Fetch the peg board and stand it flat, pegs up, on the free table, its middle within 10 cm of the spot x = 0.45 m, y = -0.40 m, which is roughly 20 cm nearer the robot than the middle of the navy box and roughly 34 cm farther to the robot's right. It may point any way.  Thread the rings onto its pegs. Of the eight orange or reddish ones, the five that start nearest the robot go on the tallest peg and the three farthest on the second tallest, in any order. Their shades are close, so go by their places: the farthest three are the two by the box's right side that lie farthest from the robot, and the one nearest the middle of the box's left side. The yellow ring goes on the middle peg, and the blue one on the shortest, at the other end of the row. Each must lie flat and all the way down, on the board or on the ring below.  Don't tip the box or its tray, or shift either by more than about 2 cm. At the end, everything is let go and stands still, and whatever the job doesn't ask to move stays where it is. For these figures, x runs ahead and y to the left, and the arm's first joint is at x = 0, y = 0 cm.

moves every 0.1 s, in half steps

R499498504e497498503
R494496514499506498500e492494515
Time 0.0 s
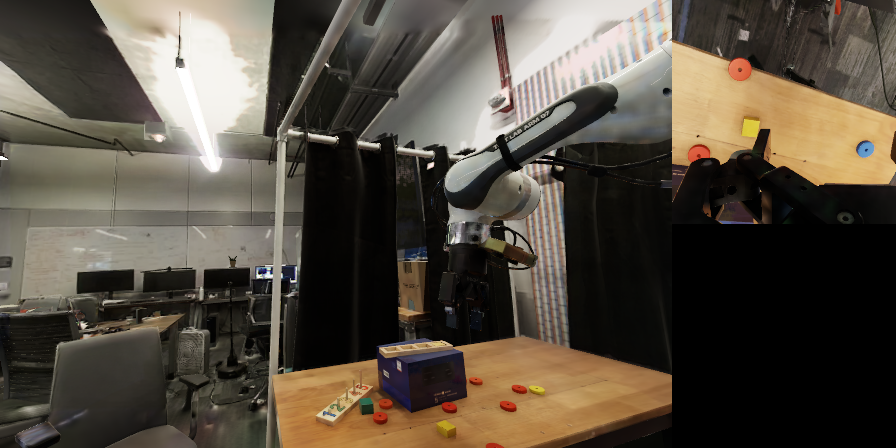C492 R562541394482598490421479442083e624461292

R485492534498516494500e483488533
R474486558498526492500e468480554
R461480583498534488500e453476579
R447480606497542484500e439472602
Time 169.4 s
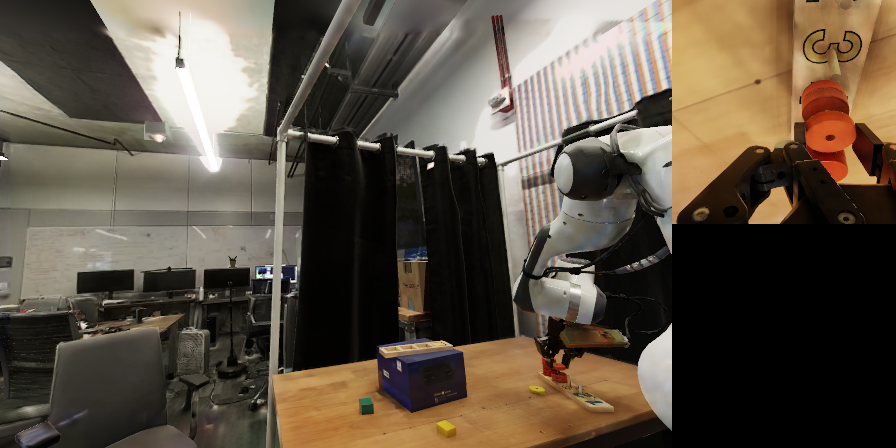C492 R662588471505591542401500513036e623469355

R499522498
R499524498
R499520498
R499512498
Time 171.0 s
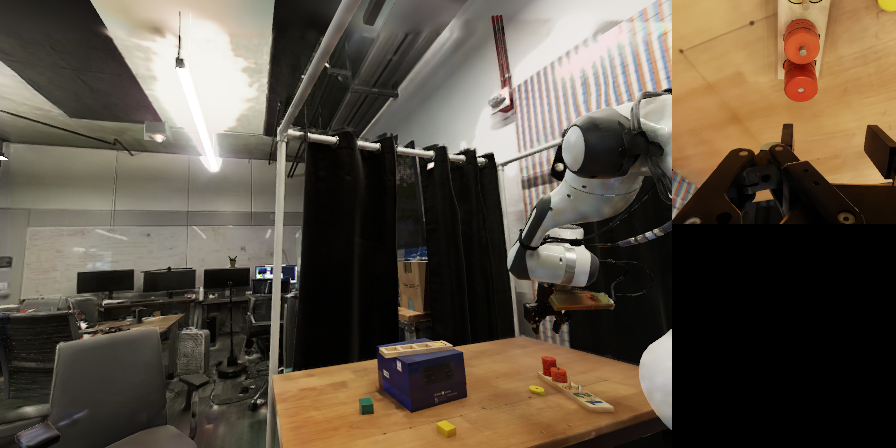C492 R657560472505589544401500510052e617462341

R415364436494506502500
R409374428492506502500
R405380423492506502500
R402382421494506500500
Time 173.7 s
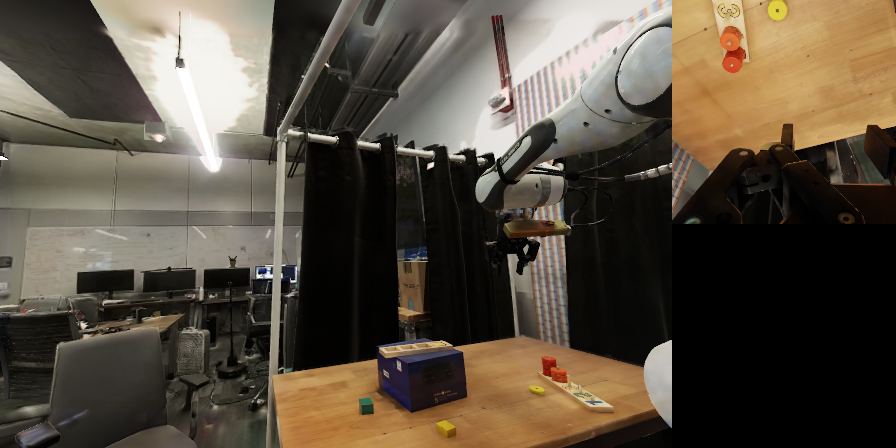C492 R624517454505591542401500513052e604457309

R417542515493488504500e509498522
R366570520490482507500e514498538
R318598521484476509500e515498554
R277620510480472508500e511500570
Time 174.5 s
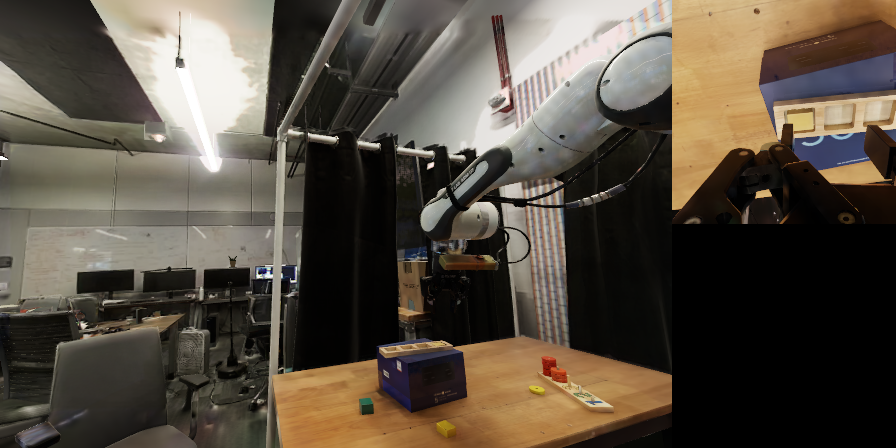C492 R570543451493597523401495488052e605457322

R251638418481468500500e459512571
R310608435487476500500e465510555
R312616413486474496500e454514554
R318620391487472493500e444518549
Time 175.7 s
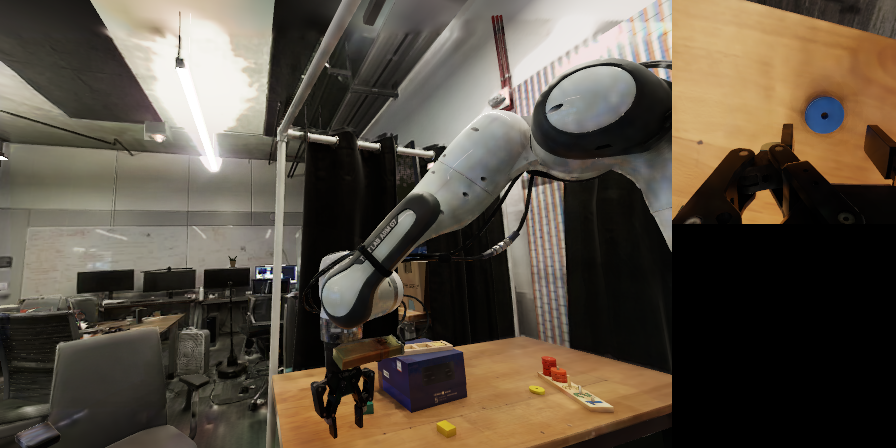C492 R500586399502600498413501451052e582463335

R492518500
R500508513
R500506513
R497506511
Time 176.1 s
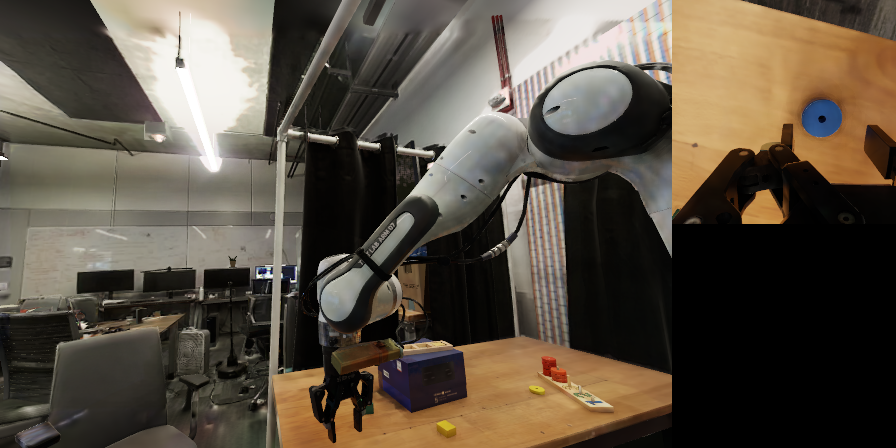C492 R500587399502600499413501452052e582464335

R498506507
R499506503
R502506499
R501504497
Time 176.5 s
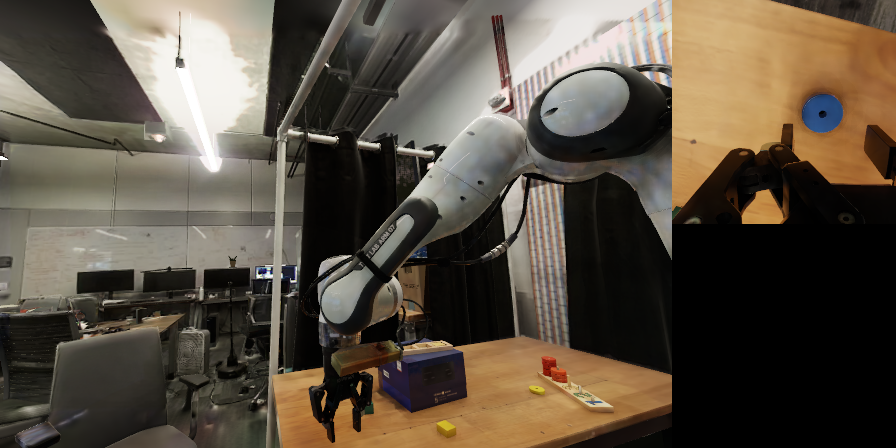C492 R500588400501600500412500452052e581464336

hold
hold
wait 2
R499518498
R499532498
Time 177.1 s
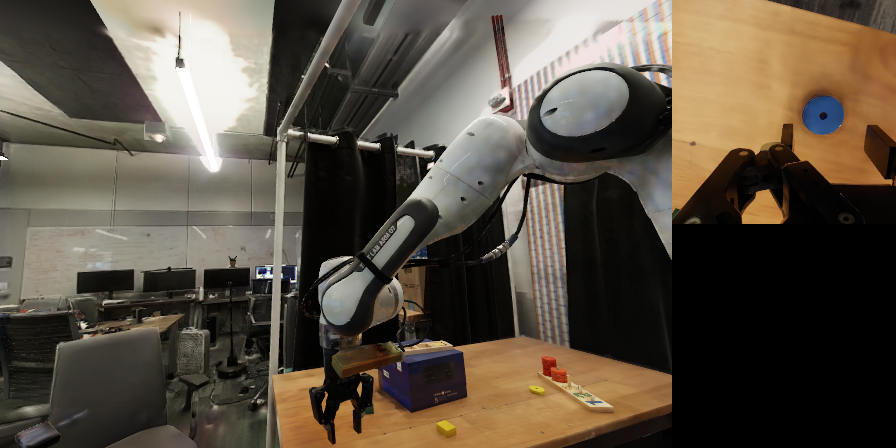C492 R500589400500600500412500452052e581464336

R499544498
R497546499
R496540501
R496532501
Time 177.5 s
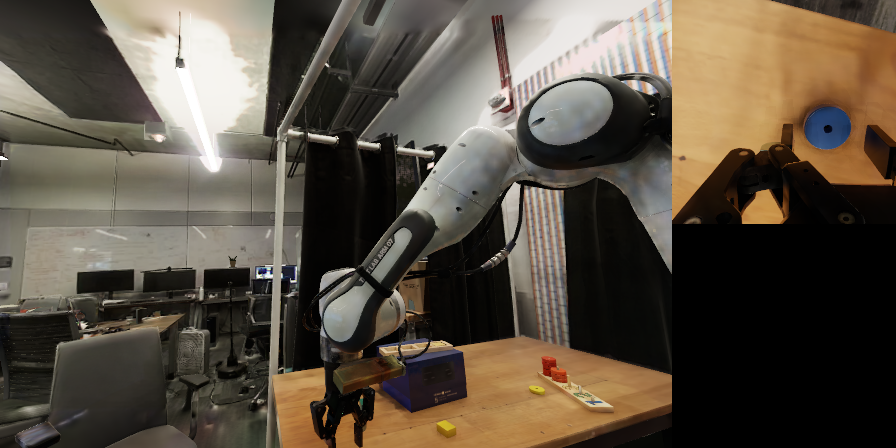C492 R500595399500600500412500452052e579466338

R496524501
R498522501
R498518501
R498518501
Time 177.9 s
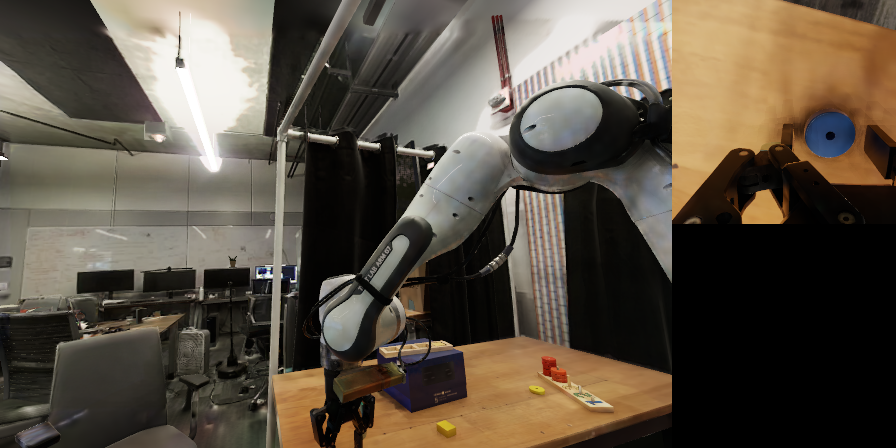C492 R500598399500600500412500452052e577467339

R498518501
R498512501
R498508501
R498504501
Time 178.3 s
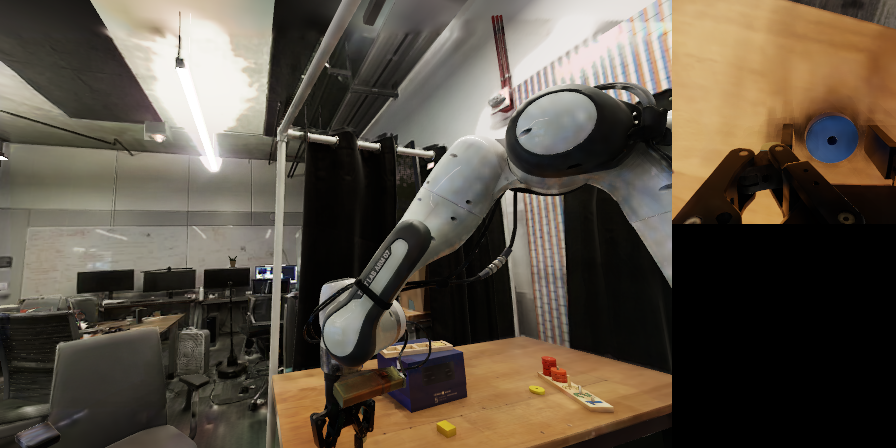C492 R500600399500600500412500452052e576467340

hold
hold
R498502501500500500460
R498502501500500500460
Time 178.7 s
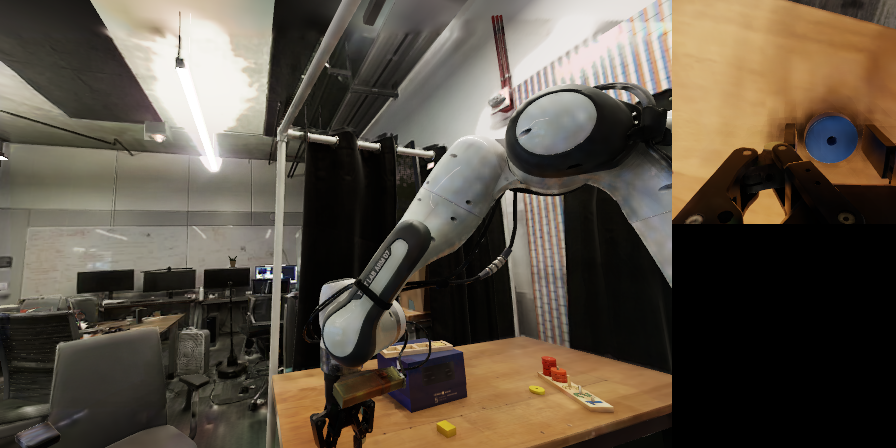C492 R499600399500600500412500452044e576467340

R499502503500500500460
R501500502500500500461
R503486501500500500464
R503470501500500500464
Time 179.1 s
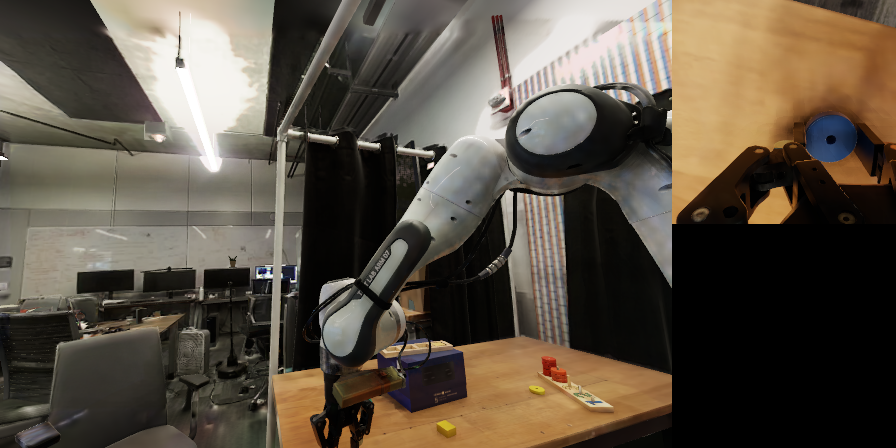C492 R499600399500600500412500452037e577467339

R519426492500500500464
R535382483
R563352468
R588342452
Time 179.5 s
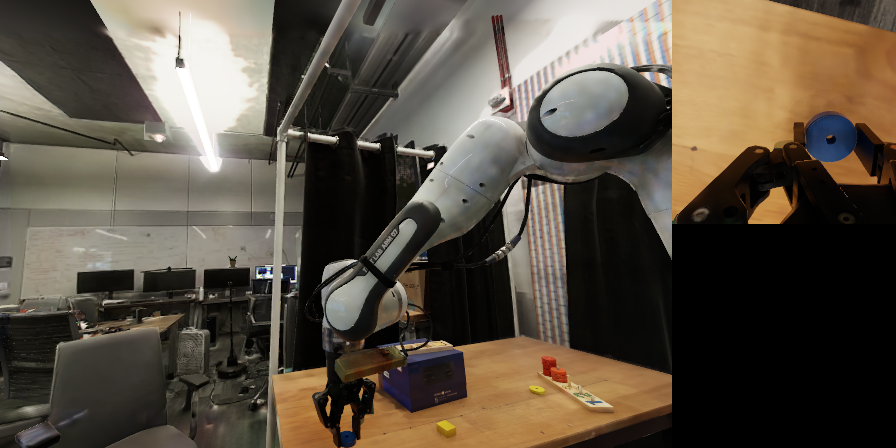C492 R502587399499600501412500453037e583463335

R580382454
R590396447
R596404445
R578432455497494497490
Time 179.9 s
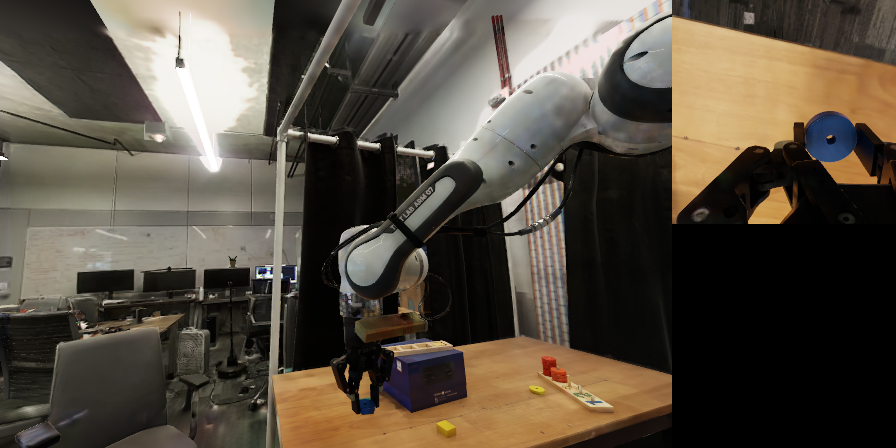C492 R512572394499600501411500454037e596458324

R557452468497494499490
R537476478497494499490
R525490486497494497490
R520496490497494497490
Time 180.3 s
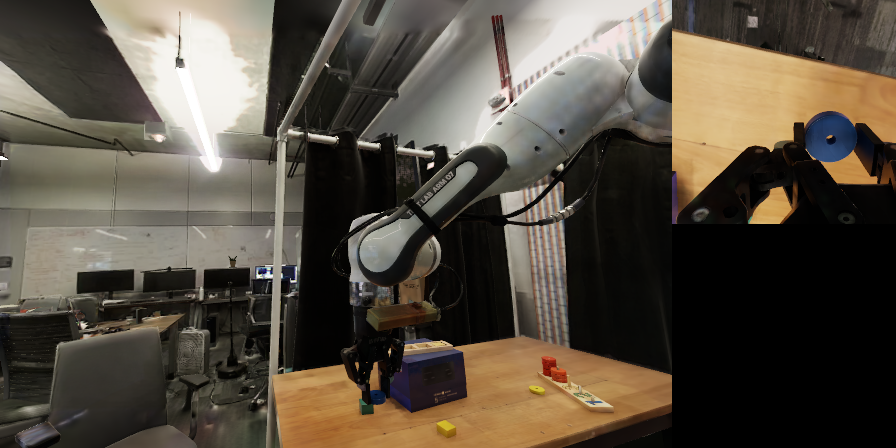C492 R516568392499600501411500454037e602457320

R516494491497494497490
R513492494497494499490
R509492495
R505492494
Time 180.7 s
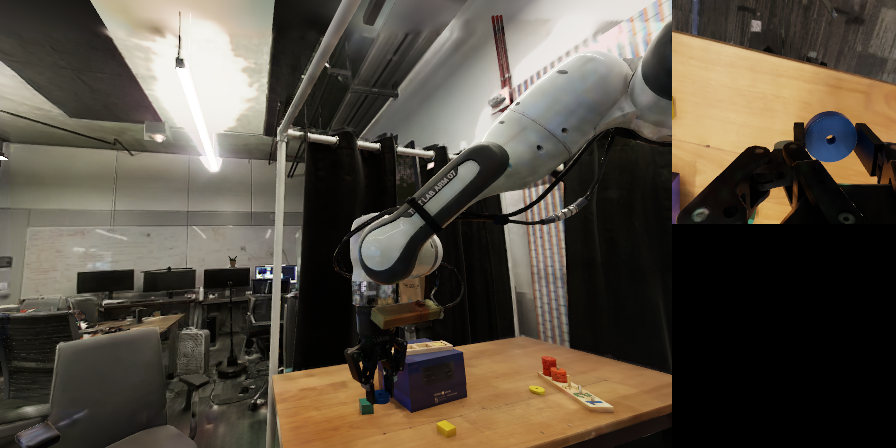C492 R518568391501600500412501452037e603457319

R500496494
R496500495
R497502497
R497502499
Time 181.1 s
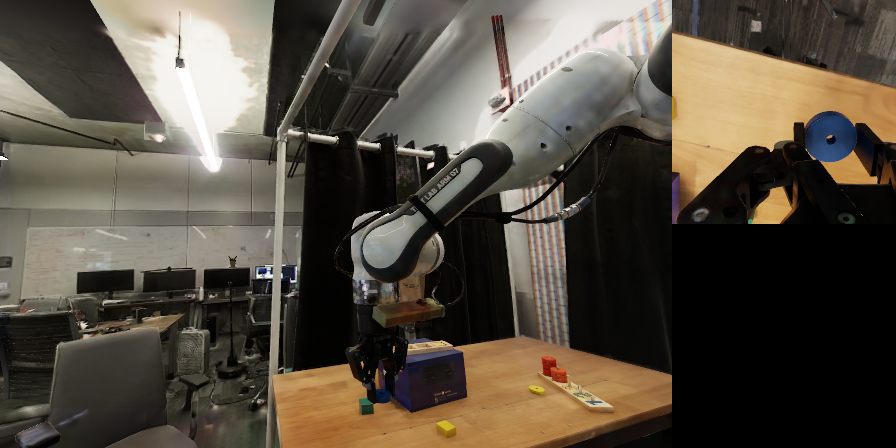C492 R518567391501600500413501451037e603457319

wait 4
R496500501
R496500501
R496500501
R496500501
R500502508e497500503
R516506531500506500490e494500508
R541510567500510500490e490502516
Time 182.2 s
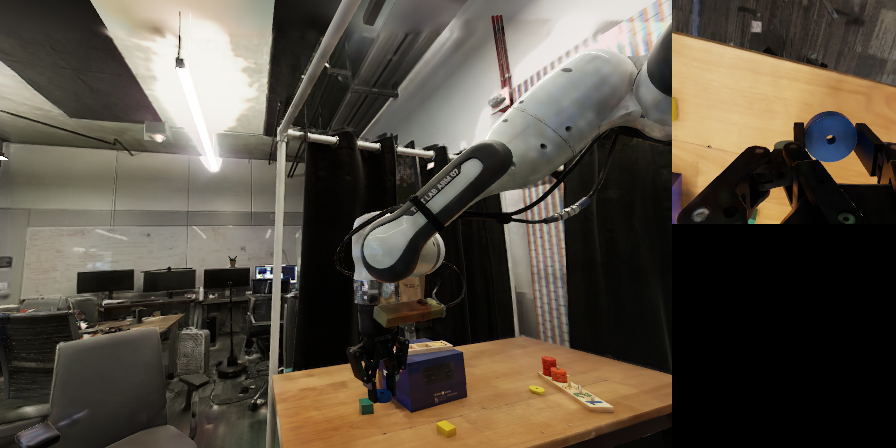C492 R519567392500600500412500453037e603457319

R575518607500516500490e485502526
R612526646500520500490e482504537
R645532673501526502490e480506550
R677538686501528502490e481508560
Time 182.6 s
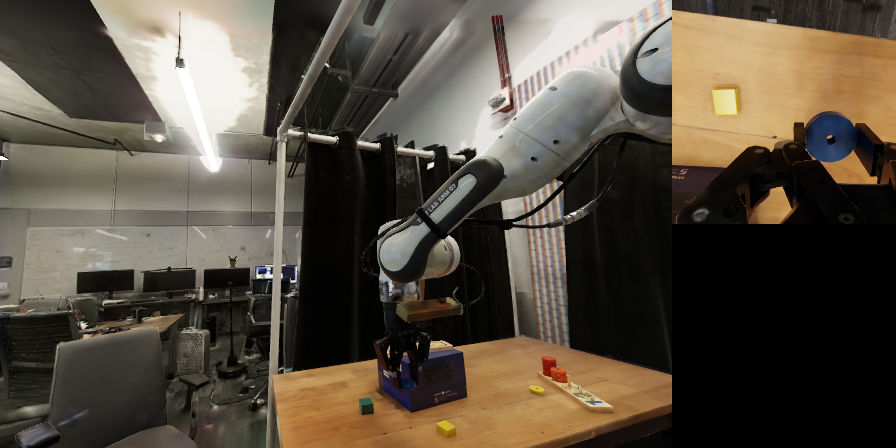C492 R538570411501600499407500463037e603457323

R710544686500532500490e486512571
R649534632500522500490e488510556
R669536622502522499490e495512560
R696540613503526501490e507514563
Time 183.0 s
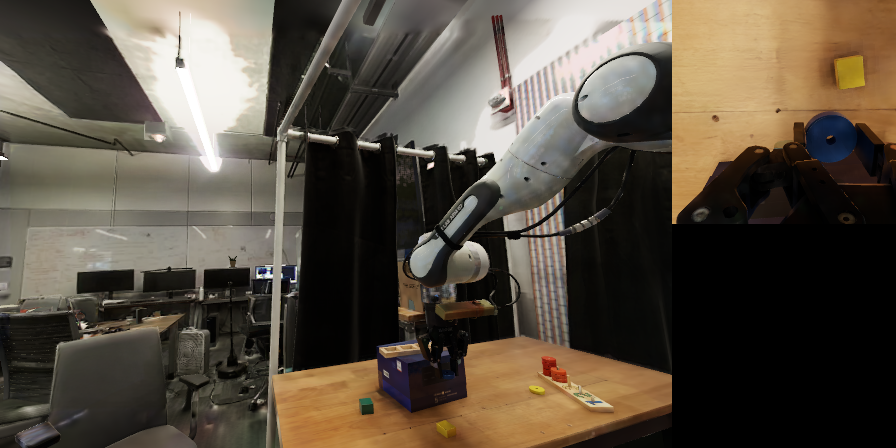C492 R567575432501600499403500478037e604458330

R752544613503530501490e521516569
R698536585503522501490e518514557
R714538568503524501490e528516558
R721540551503526501490e539518557
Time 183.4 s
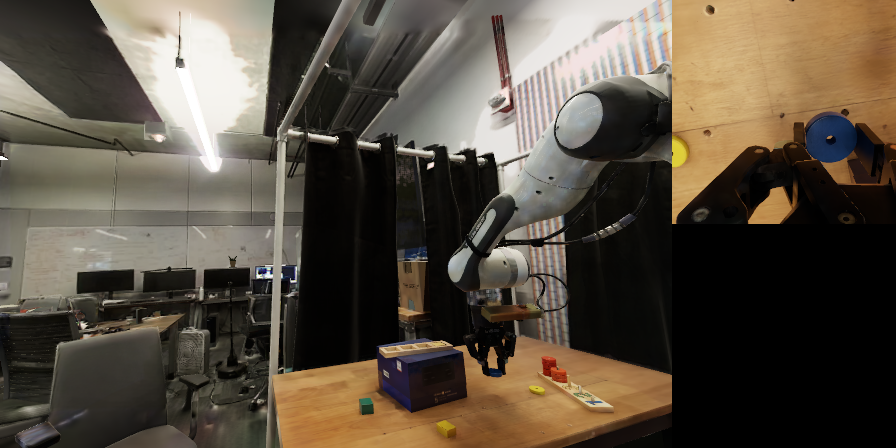C492 R603580442501600499400501492037e607460337

R750544536503528501490e551520557
R765546517503528501490e561522555
R745546500503526501490e563522548
R700540491503522501490e558520539
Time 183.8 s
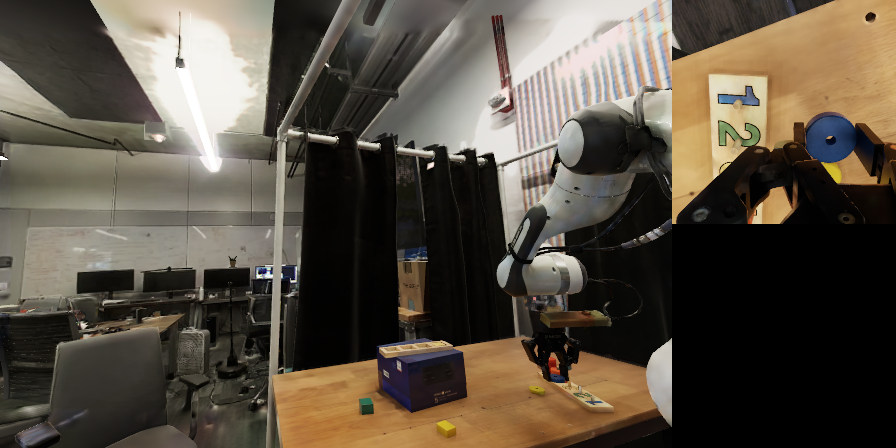C492 R644586442501600499400501508037e615462342

R646532493503516501490e547518530
R589522502503508501490e532514524
R541514512e520510517
R510508518
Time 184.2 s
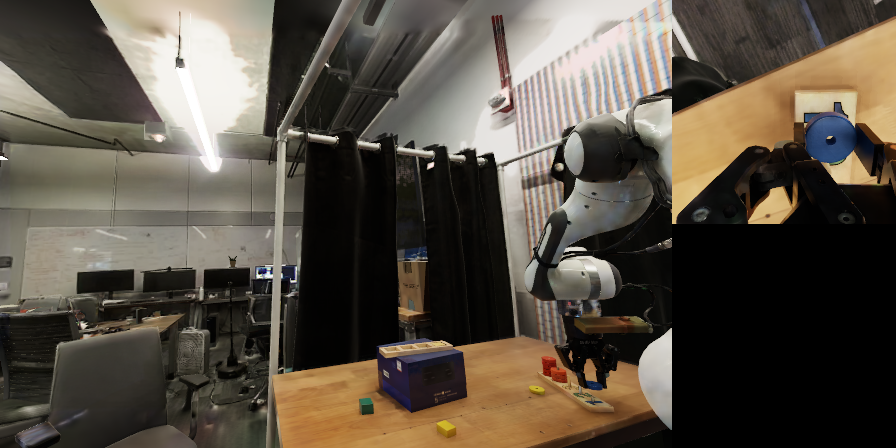C492 R659589439500600498401501514037e620463344

R498506520
R499504517
R503504516
R505504515
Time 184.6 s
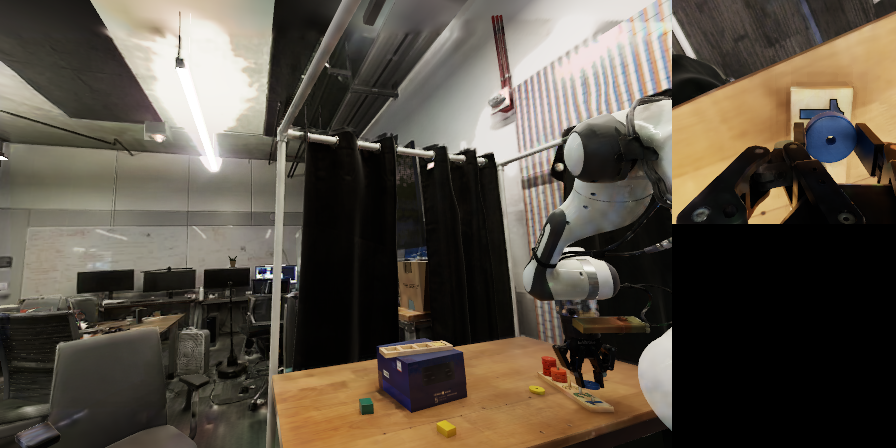C492 R659589440500600498401501513037e620463345

R504504513
R503506510
R502504506
hold
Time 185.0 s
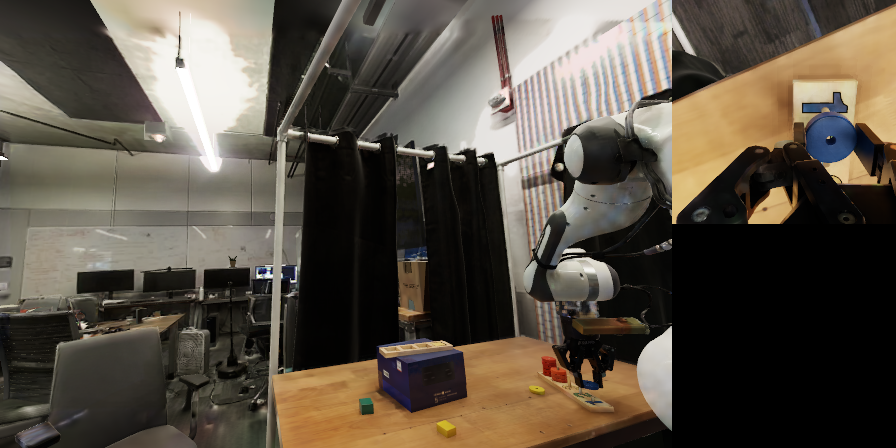C492 R659589441500600499401500513037e621464346

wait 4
R498504492
R497508490
R496514487
R495518483
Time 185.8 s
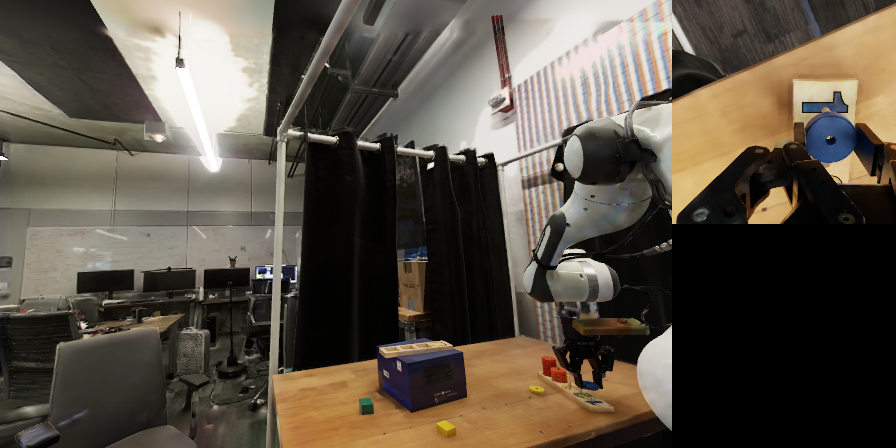C492 R659590441500600499401500513037e621464346

R495516483
R495516485
R496518489
R497514490
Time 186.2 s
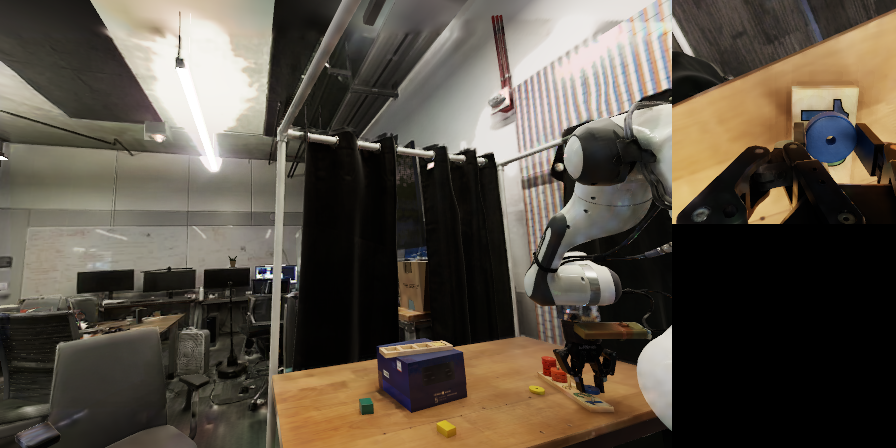C492 R659592440500600499401500513037e621464346

R498510492
R498506492
R498504492
R498504492
R498504492
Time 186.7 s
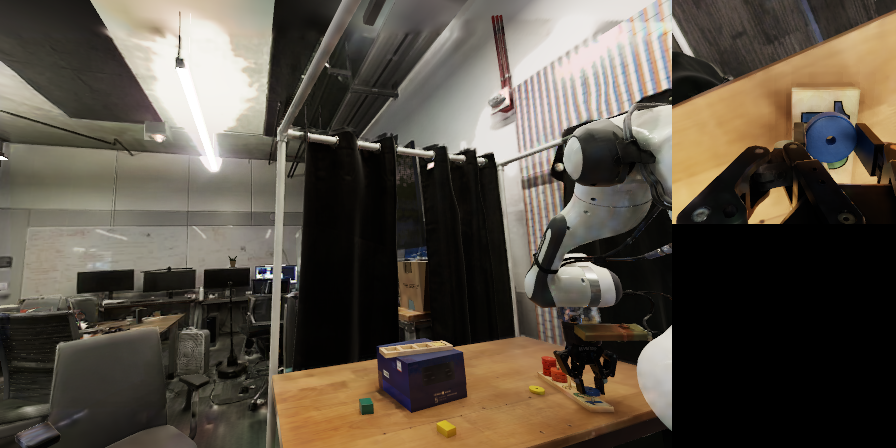C492 R659593440500600499401500513037e621464347

R498504492
R498502494
R499500496
R501496496
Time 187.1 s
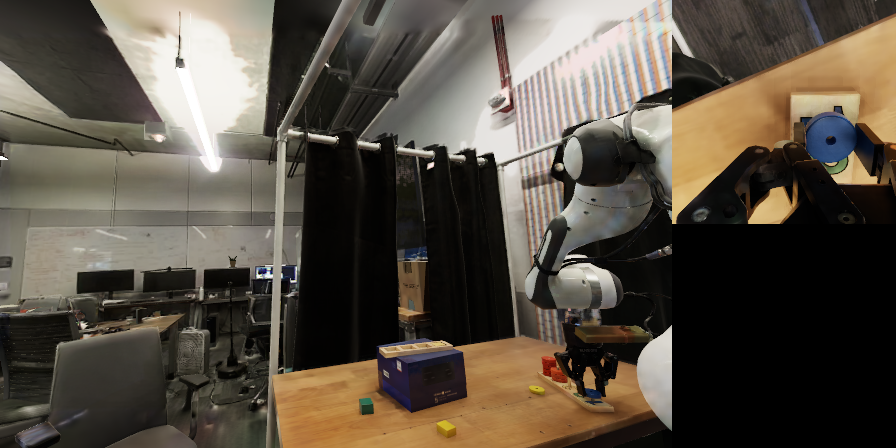C492 R659593439500600499401500513037e621464347

R501496497
R501496497
R501496497
R499496498
R499496498
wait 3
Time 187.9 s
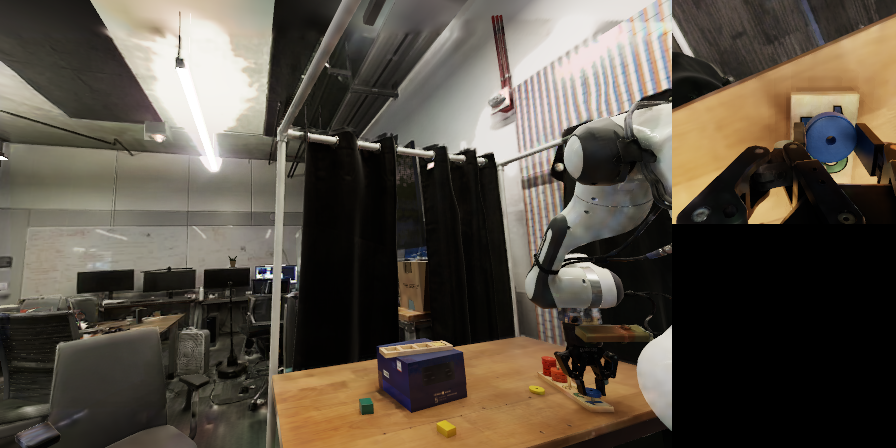C492 R658593439500600500401500513037e621464346

hold
R500504500
R500506500
R500510500
R501512502
R503514503
R503514503
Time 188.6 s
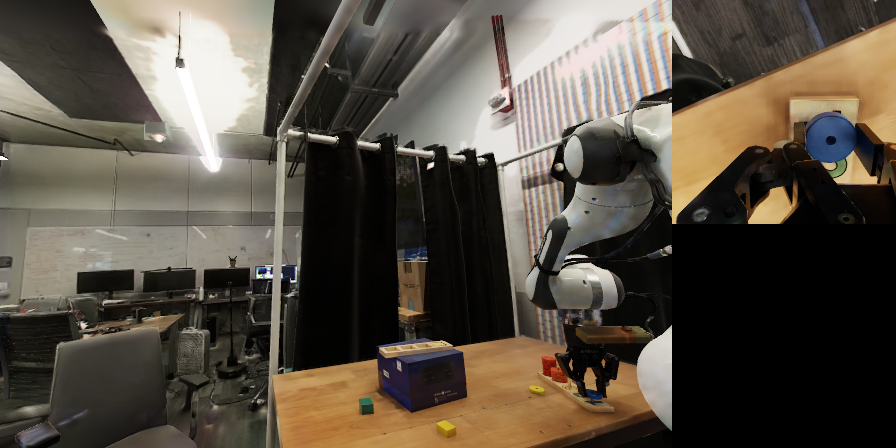C492 R658594438500600499401500513037e621464346

R504512505
R504512505
R504510507
R504510507
R504510507
R504510507
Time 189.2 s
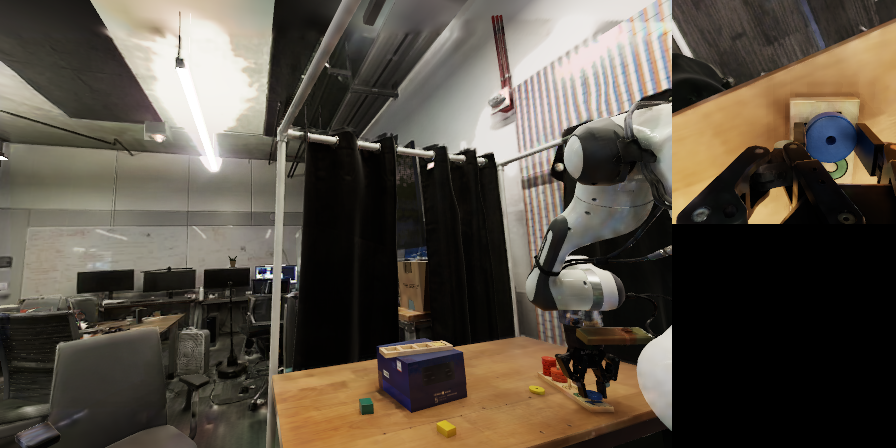C492 R658594438500600500401500513037e621464346

R504510505
R502510506
R501508504
R501502504
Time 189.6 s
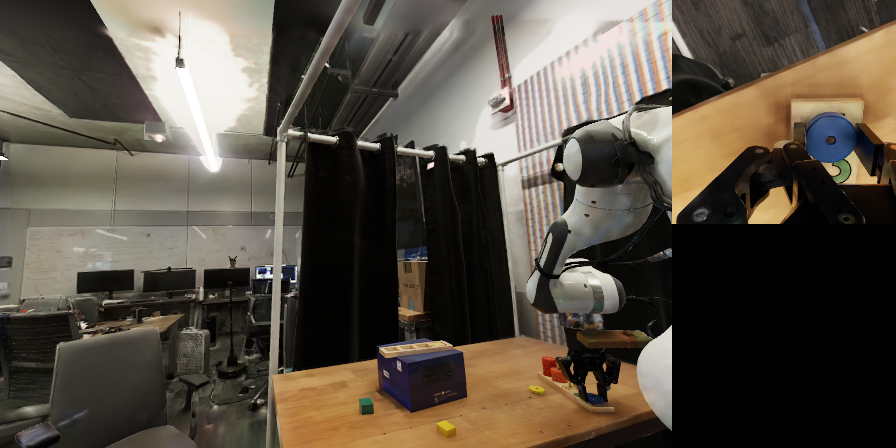C492 R658596438500600499401500513037e621465347

R502494506
R502490506
R501492502
R497494499
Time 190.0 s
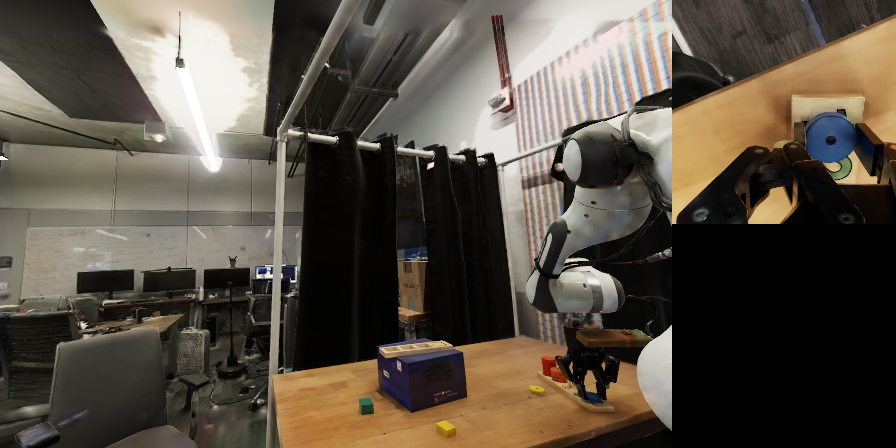C492 R659596439500600500401500513037e622465348

R497496497
R497496497
R497496497
R497496497
R497496497
R497504497
R497510497
R497510497
R497510497
R497510497500500500516
R497510497500500500516
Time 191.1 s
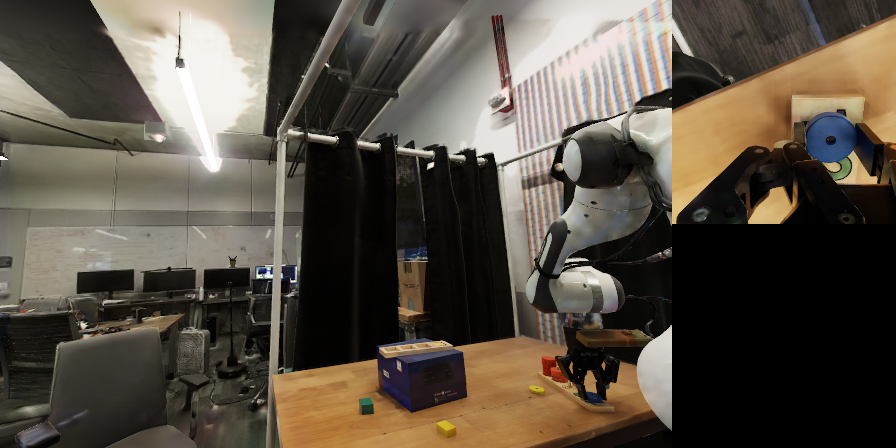C492 R659596439500600500401500513040e622465348

R497504497500500500516
R497498499500500500510
R499482498
R499468498
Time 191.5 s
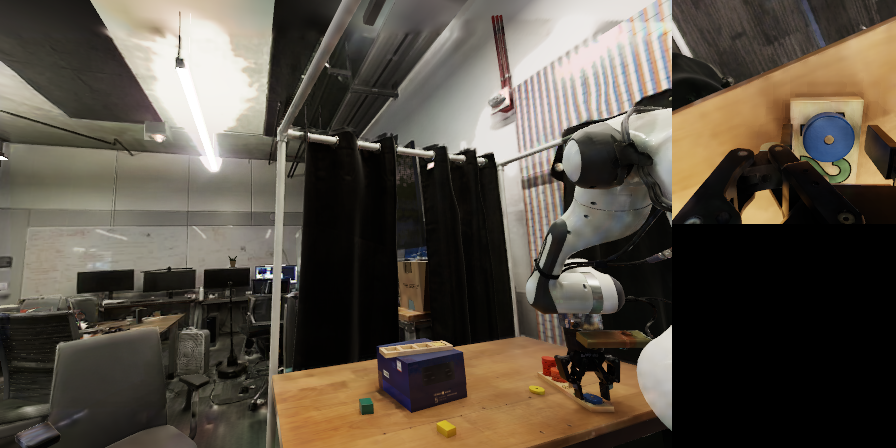C492 R659596439500600500401500513053e621465348

R490448509
R481430520500498500500
R462436541500496500500
R447452558500494500500
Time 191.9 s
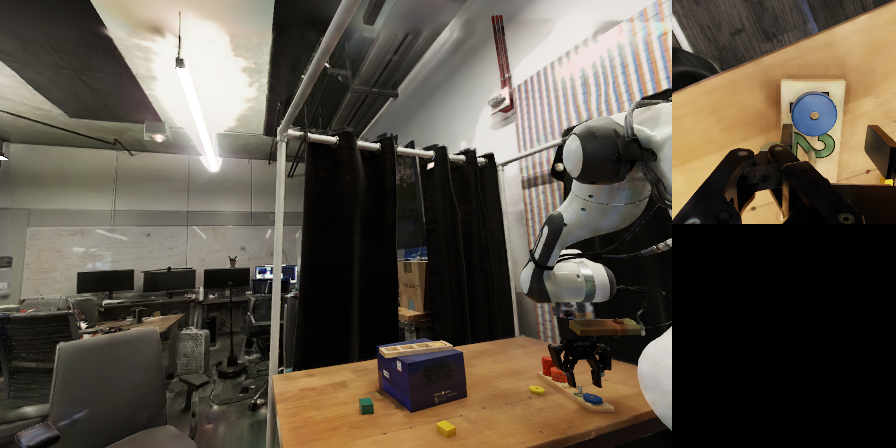C492 R656589442500600500401500510053e620464346

R435470568500494500500
R448486556
R454500556
R465510555498502501500
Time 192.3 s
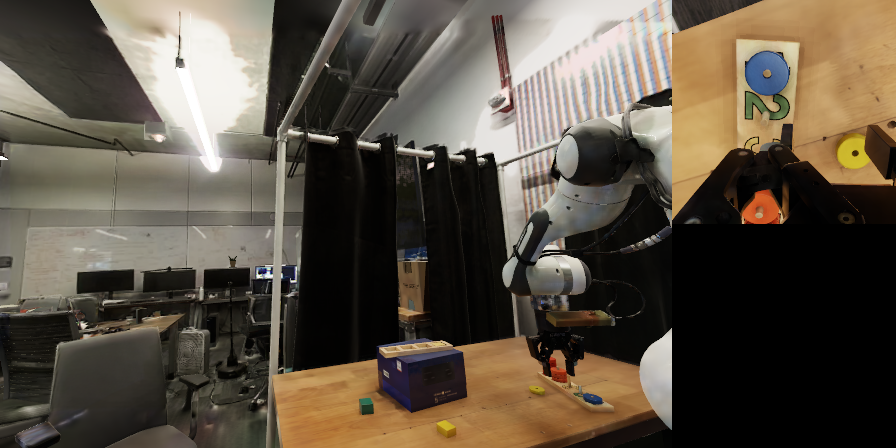C492 R647586450500600501400500506053e618464348

R468512554
R472512551497502499500
R476510543
R482506537
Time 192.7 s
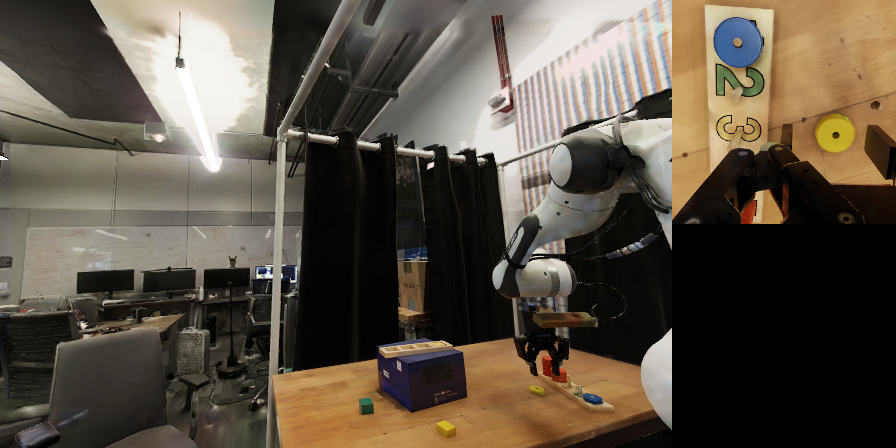C492 R642588456499600501400499504053e618467353

R489504531497504499500
R494502523
R496504520
R495508518
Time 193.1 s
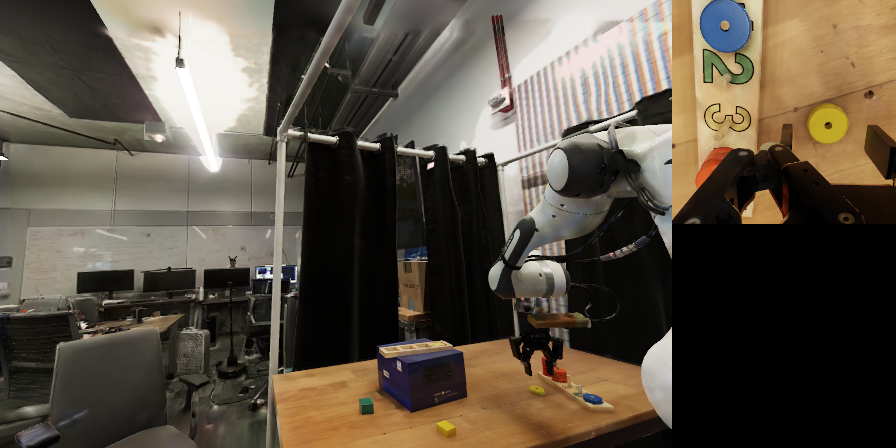C492 R640589459499600500400499503053e618468355

R493510519
R493512519499504496500
R496508516499504496500
R500504515499506496500
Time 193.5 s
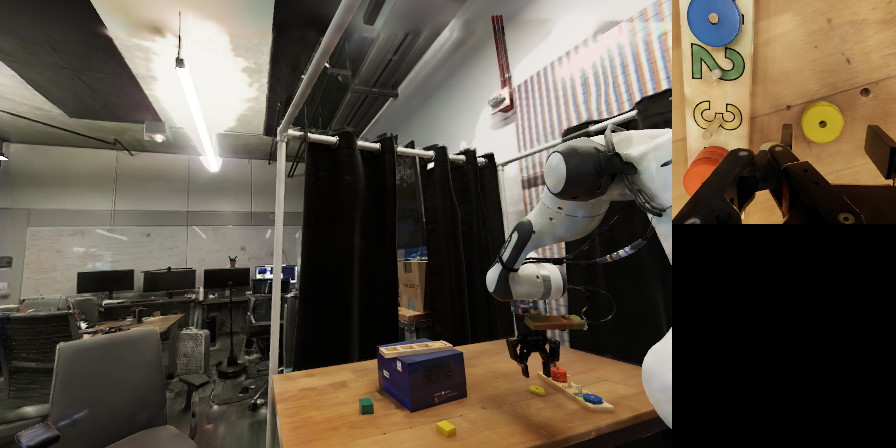C492 R639590460498600500400498503053e618469356

R504502511501506496500
R505500511501506496500
R505498509501506496500
R505498509501506496500
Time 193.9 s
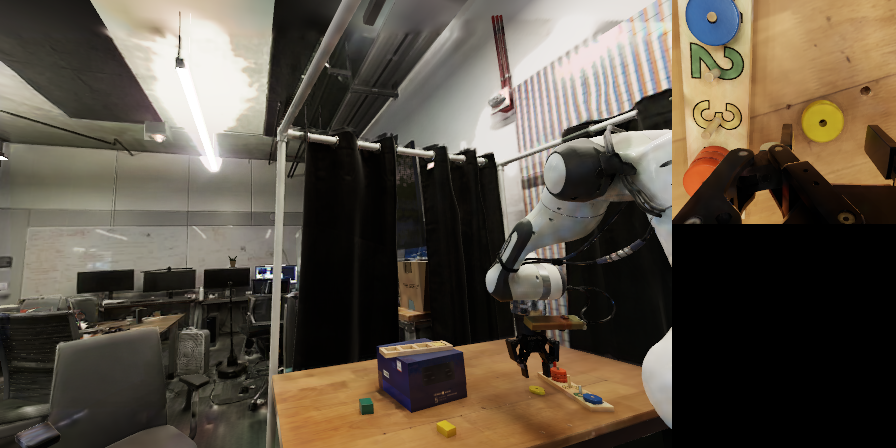C492 R639590460499600500400499504053e618469357

R503500510
R502500508
R502502506
R503502503
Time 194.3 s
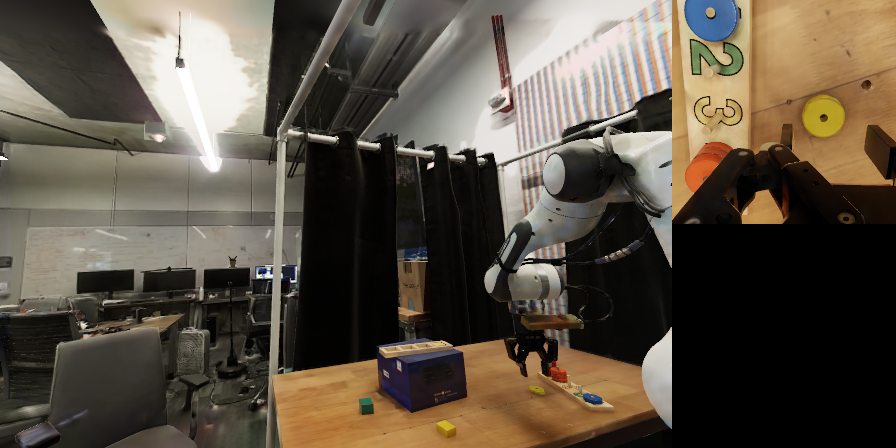C492 R639590461500600500400500506053e619469357

hold
hold
hold
hold
hold
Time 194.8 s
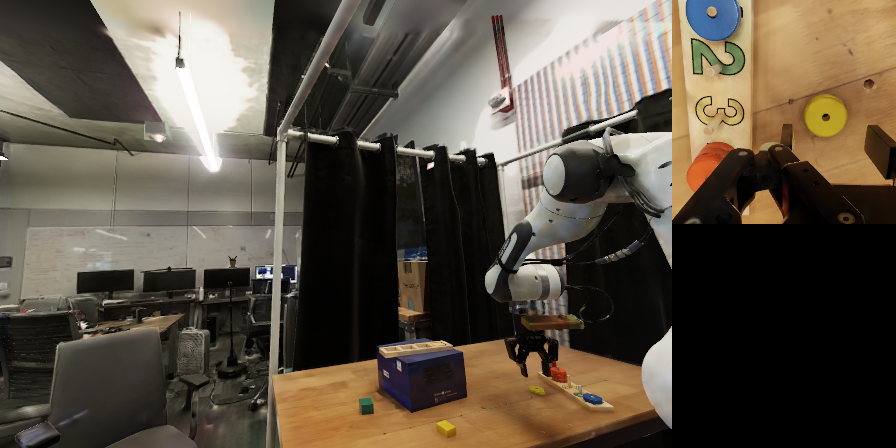C492 R639590461500600500400500506053e619470357

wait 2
R497514499
R497528497
R497536497
R496540495
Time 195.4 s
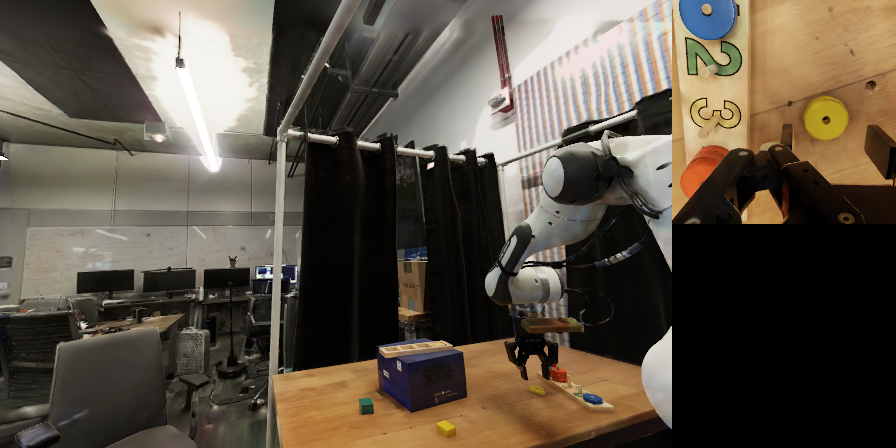C492 R639593462500600500400500506053e619470359

R496530495
R496524495
R498520494
R498520494
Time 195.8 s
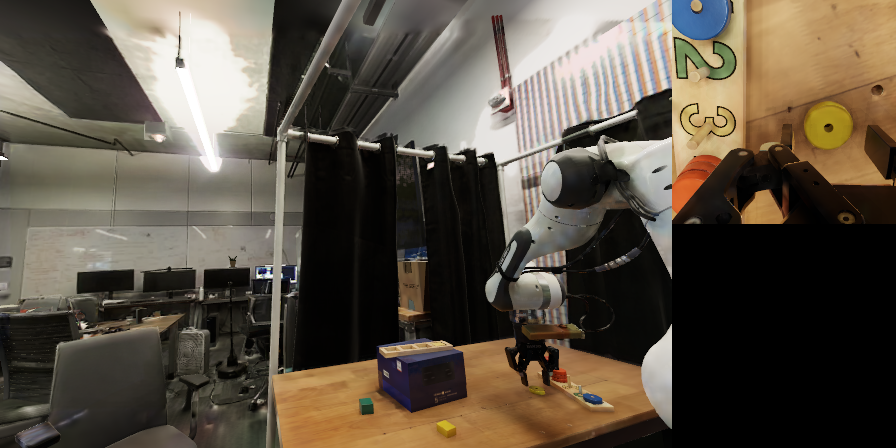C492 R639597462500600500400500506053e620472360

R498520494
R498520494
R498520494
R498514494
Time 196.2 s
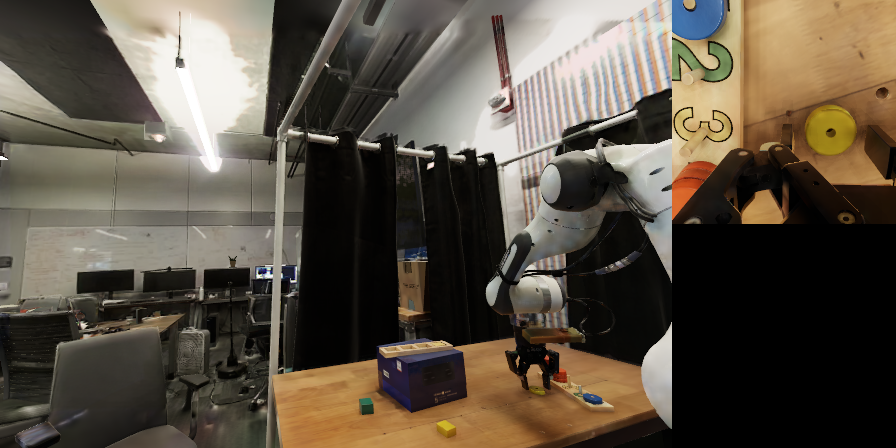C492 R639599462500600500400500505053e620472361

R498510492
R498506492
R498504492
R498504492
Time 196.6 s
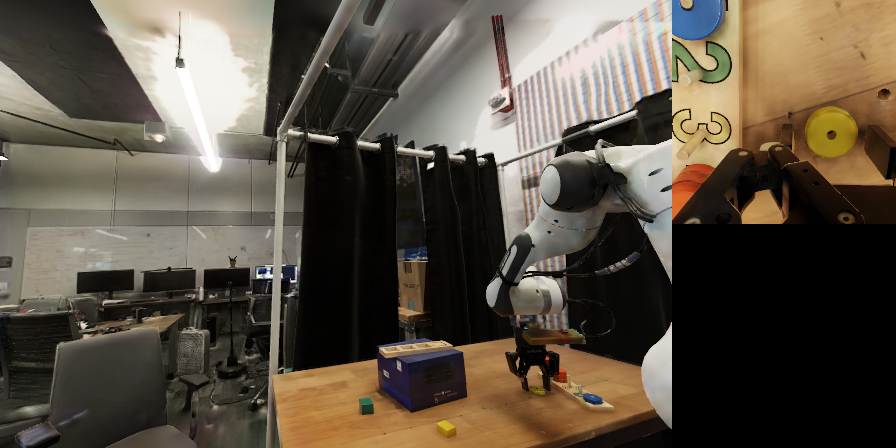C492 R639600462500600500400500505053e620473362

R498502492
R500502492
R500500494
R499496496
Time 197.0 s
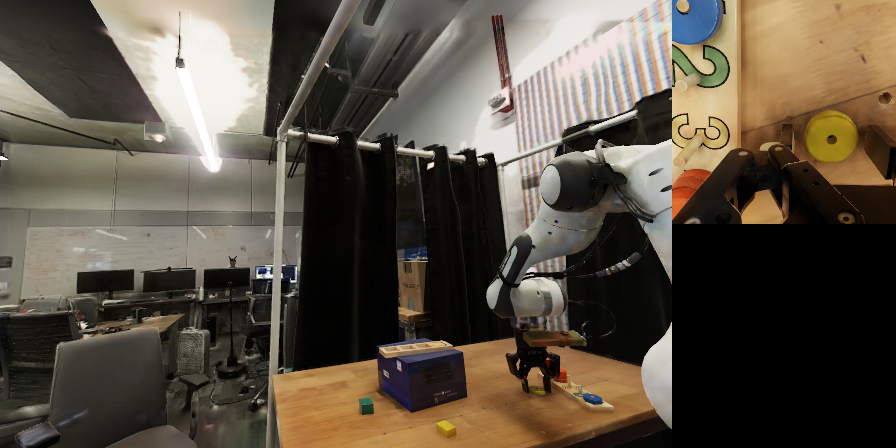C492 R638601461500600500400500506053e620473362

R499496496
R499496496
R499496496
R499496498
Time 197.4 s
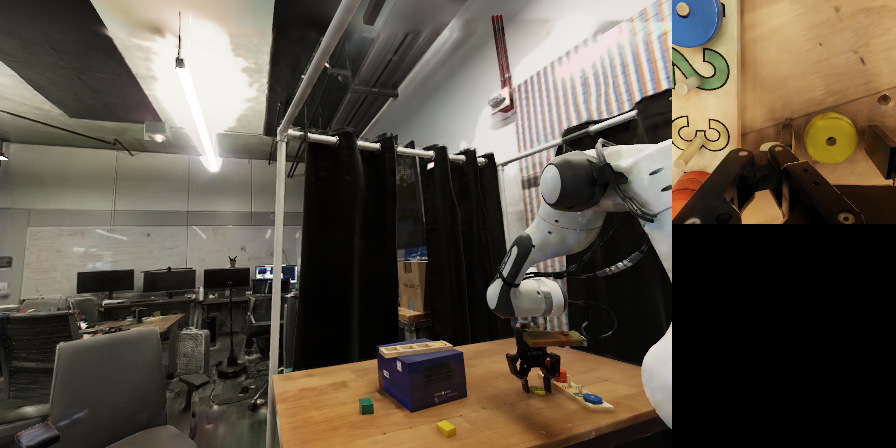C492 R638601461500600500400500506053e620472361

hold
hold
hold
hold
hold
